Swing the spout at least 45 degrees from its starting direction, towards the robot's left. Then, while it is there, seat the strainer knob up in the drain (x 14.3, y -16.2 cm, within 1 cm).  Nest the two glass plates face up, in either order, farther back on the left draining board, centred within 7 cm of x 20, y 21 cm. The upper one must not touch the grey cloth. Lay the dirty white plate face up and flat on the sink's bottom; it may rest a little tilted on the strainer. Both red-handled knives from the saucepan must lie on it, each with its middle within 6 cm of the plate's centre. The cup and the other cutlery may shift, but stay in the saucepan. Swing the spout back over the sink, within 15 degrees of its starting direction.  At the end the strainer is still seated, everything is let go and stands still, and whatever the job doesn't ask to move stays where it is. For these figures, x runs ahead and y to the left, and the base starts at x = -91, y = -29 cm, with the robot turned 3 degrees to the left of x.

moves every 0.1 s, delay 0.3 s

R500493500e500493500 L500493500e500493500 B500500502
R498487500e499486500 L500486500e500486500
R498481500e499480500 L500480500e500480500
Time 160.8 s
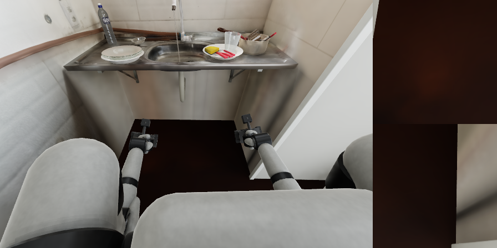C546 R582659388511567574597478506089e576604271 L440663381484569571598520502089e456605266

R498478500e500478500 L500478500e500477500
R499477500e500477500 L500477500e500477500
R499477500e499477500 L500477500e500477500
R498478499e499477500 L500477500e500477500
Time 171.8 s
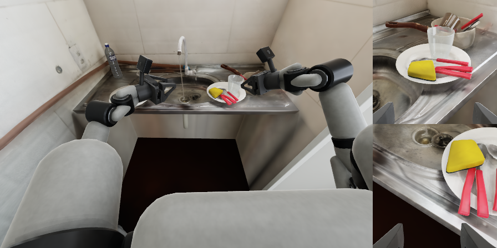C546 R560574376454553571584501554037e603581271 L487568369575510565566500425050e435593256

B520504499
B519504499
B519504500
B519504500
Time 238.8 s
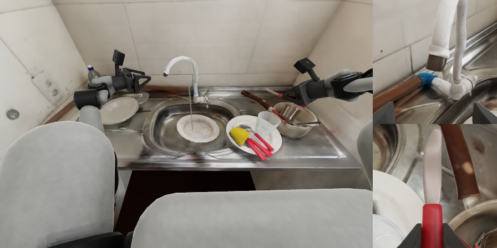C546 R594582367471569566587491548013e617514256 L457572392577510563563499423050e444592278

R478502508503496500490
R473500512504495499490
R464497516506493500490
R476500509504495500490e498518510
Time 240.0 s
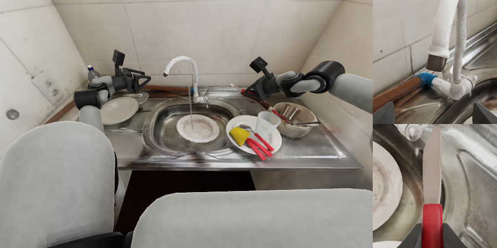C546 R559585379459563566575482564013e616545271 L457572392577510563563499423050e444592278

R479513505497501497490
R468518505496500497490
R478510504
R480508506498500498490
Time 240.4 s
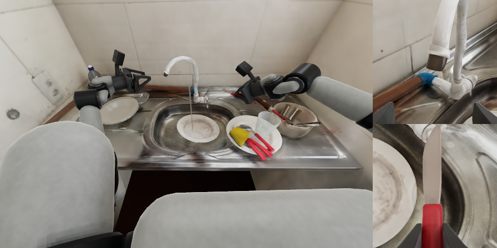C546 R550590380460566563574483565013e611552277 L457572392577510563563499423050e444592278

R478513506497501497490
R468518504496500497490
R477510503
R480509505498501498490e480514512
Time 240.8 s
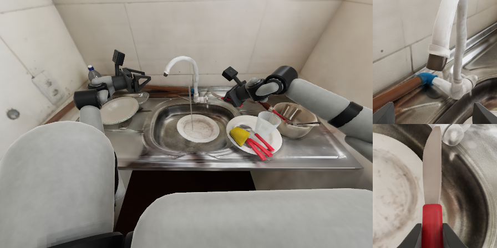C546 R540596381462571560573484566013e605557284 L457572392577510563563499423050e444592278

R478513506497502497490e475517514
R468519505496501498490
R478513501
R483517499497501500490
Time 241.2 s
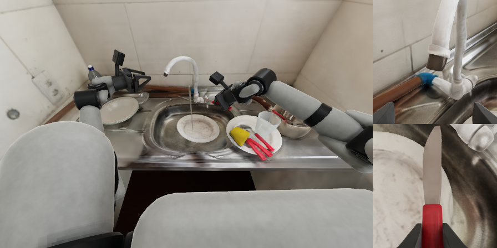C546 R530601382465574557573484567013e596562290 L457572392577510563563499423050e444592278

R485523500496503501490
R481528499495503502490e476523501
R483534492495503504490e481529494
R488537490494504507490
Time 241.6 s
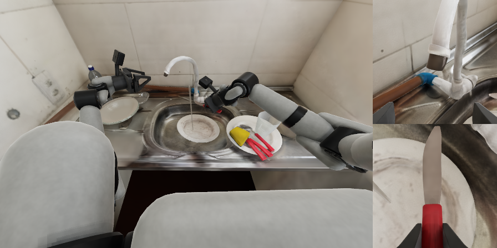C546 R521607383465577554573487567013e588568294 L457572392577510563563499423050e444592278

R492540489494505508490
R498525494496504505490
R496524494496504505490
R495524495497504505490e488521488
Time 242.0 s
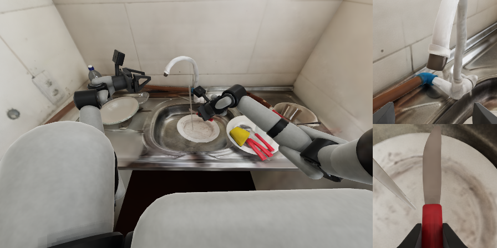C546 R514620380462578550577496564013e581577293 L457572392577510563563499423050e444592278

R495526494497504506490e487522486
R494528488495503505490
R494519492497502504490
R498514497498502503490
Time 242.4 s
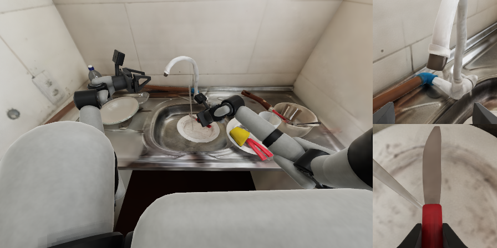C546 R514629379459577549580504560013e579583289 L457572392577510563563499423050e444592278

R501512499
R500511499
R499511497
R499510498e494507494
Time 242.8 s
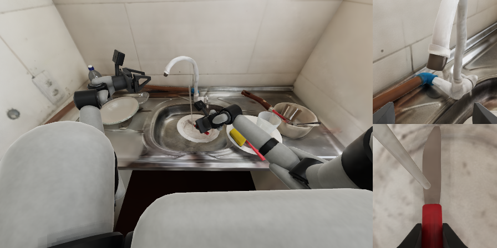C546 R512636377457577547581510558013e576588286 L457572392577510563563499423050e444592278

R499511497e494507494
R499511497
R500508498
R501505499499500500521
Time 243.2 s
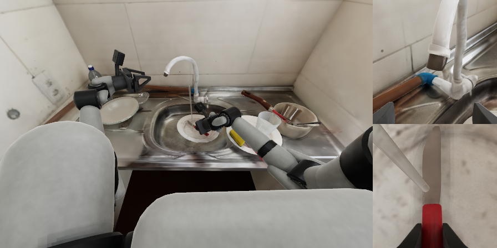C546 R511639377457576548581510557013e575589285 L457572392577510563563499423050e444592278

R500503498499500501521
R500503498499500500517
R500503499
R500503498
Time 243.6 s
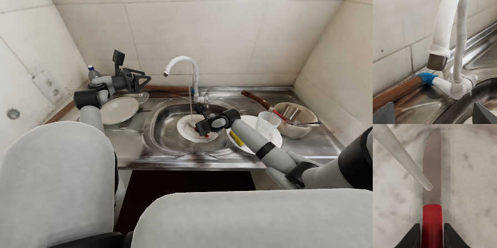C546 R512641377457577547581511557023e575590285 L457572392577510563563499423050e444592278

R501502499
hold
hold
hold
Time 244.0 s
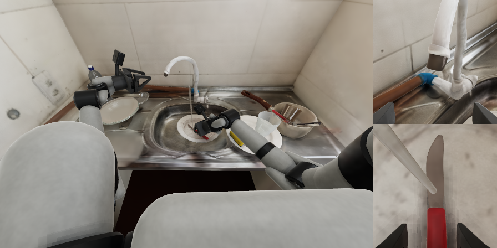C546 R511641376457577547581511557032e574590285 L457572392577510563563499423050e444592278

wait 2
R500488500
R500477500
R501459505505494501500
R503450509510489501500
R507444512512486500500
